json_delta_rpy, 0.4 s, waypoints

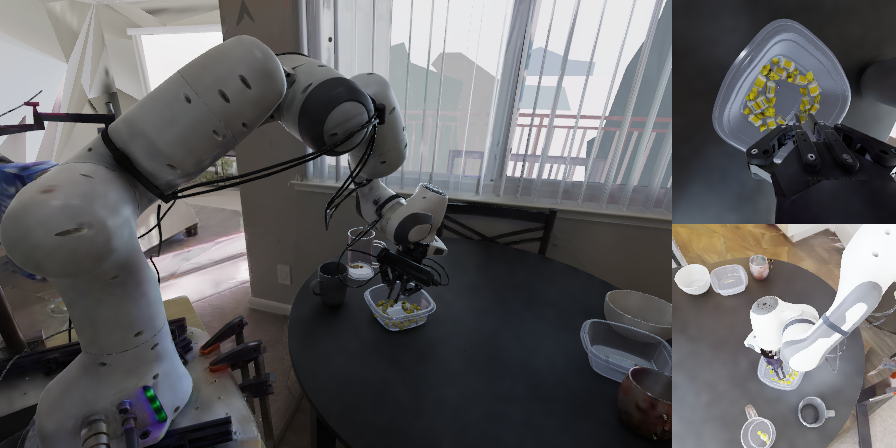R 637 76 39, -9 21 -97, -39 89 23, 20. Camera 21 -518 611, 53 76 -38, 82 -57 1

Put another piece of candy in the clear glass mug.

{"arm": {"position": {"x": 4.6, "y": 3.6, "z": -21.2}, "rotation": {"roll": 1.8, "pitch": 0.6, "yaw": 0.9}}}
